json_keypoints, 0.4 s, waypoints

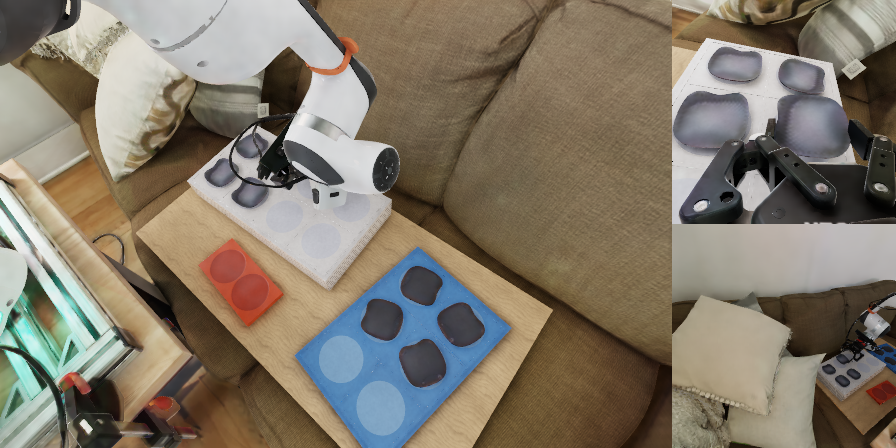R 526 -12 291, -4 86 -50, 97 15 17, 74. Camera 278 -518 880, 30 42 -86, 70 -71 -11
{"arm": {"points": [531.3, -116.0, 351.0, 480.8, -19.4, 282.4, 571.9, -5.5, 298.7]}}

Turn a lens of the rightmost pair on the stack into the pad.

{"arm": {"points": [488.5, -131.2, 394.9, 461.7, -36.2, 321.6, 506.3, -19.4, 346.8]}}
